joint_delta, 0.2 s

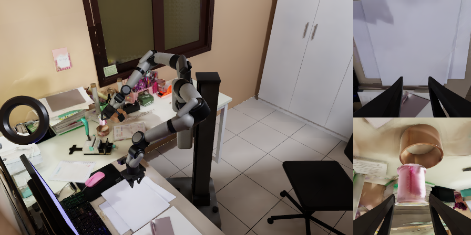R joints -81 44 -94 -101 -53 4 -53, 554 -152 128, 59 -19 -79, 30 95 0, 49. L joints -74 101 -86 -115 21 36 -53, 294 447 140, 0 0 -100, -77 -64 0, 35. Torso joints 548. Base. Camera 125 1309 1111, -3 -82 -56, -100 4 0

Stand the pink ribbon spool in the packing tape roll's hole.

R503490505511500491500494 L500500500500500500500501 B500500500
